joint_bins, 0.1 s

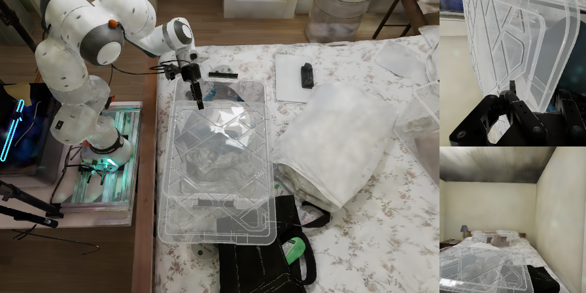R joints -19 14 64 -138 -57 90 65, 384 98 259, 23 -84 -49, -13 48 -87, 47. Camera 442 -548 1196, 1 45 -89, 100 -4 0

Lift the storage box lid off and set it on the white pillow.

128 128 128 128 128 128 128 17
